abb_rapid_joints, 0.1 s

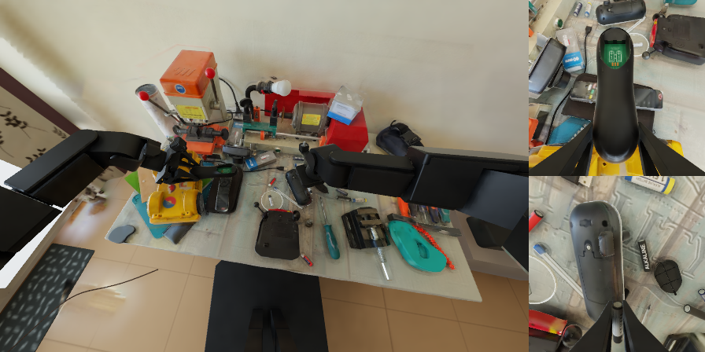R joints -50 32 89 -101 -69 -55 65, 482 -131 73, 6 1 -100, 28 -96 1, 9. L joints 25 -51 -35 87 46 -65 -35, 472 226 159, 7 -69 -72, -99 -11 0, 41. Torso joints 20. Base. Camera 216 25 594, 49 -1 -87, 0 -100 1
T_ROB_R: MoveAbsJ [-49.6,31.7,88.6,-101.0,-69.5,-55.2,65.4], vmax, fine, tool0;
T_ROB_R: g_MoveTo 9.1;
T_ROB_L: MoveAbsJ [25.0,-51.2,-34.6,87.2,45.6,-64.9,-35.0], vmax, fine, tool0;
T_ROB_L: g_MoveTo 41.4;
Set_torso [20.0];
Set_base [0.0,0.0,0.0];

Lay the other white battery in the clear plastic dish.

T_ROB_R: MoveAbsJ [-49.3,27.5,89.5,-101.0,-68.4,-60.7,65.9], vmax, fine, tool0;
T_ROB_R: g_MoveTo 3.1;
T_ROB_L: g_MoveTo 31.0;
Set_base [0.0,0.0,-0.1];
